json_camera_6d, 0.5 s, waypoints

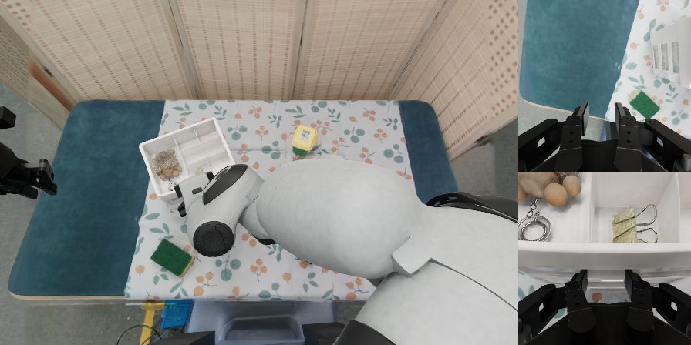R -158 63 782, -25 -15 96, 91 -38 17, 44. L -446 35 562, 2 44 90, 97 -21 9, 32. Camera 872, -1 -43 -90
{"right": {"position": [-0.158, 0.063, 0.782], "rotation": [-0.340, -0.911, -0.236, 0.907, -0.383, 0.174], "gripper": 0.044}, "left": {"position": [-0.446, 0.035, 0.562], "rotation": [-0.228, -0.874, 0.428, 0.974, -0.211, 0.086], "gripper": 0.032}}

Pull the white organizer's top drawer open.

{"right": {"position": [-0.157, 0.062, 0.782], "rotation": [-0.336, -0.910, -0.242, 0.909, -0.381, 0.170], "gripper": 0.064}, "left": {"position": [-0.446, 0.035, 0.562], "rotation": [-0.228, -0.874, 0.429, 0.974, -0.212, 0.086], "gripper": 0.032}}
